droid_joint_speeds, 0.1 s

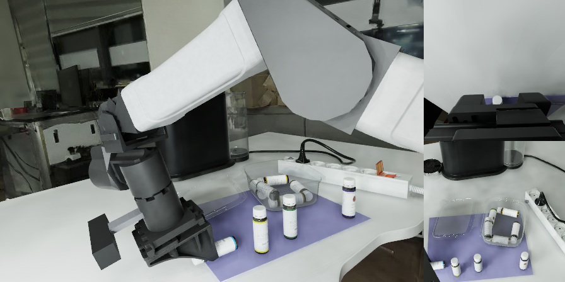R joints 27 154 132 -74 12 -60, 442 144 23, 0 -24 -97, 100 -4 1, 21. Camera 71 313 294, 87 -45 -22, -47 -88 -9

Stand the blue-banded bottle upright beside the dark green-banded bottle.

[-0.05, -0.57, -0.36, 0.28, -0.21, 0.31, 0.88]
